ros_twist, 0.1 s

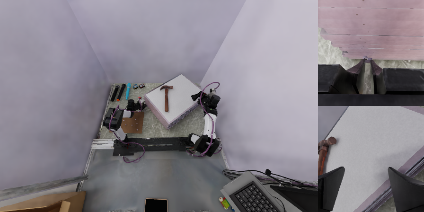R 341 -351 252, 93 15 -33, -4 -85 -52, 87. L 375 127 62, 58 -75 -32, -80 -60 -2, 10. Camera -170 18 977, 51 -3 -86, -2 -100 3

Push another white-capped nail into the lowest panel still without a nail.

right_twist: {linear: {x: 0.000, y: 0.000, z: 0.000}, angular: {x: 0.00, y: 0.00, z: 0.00}}
right_gripper: {position: 0.087}
left_twist: {linear: {x: 0.009, y: 0.001, z: 0.012}, angular: {x: -0.01, y: -0.06, z: 0.00}}
left_gripper: {position: 0.003}
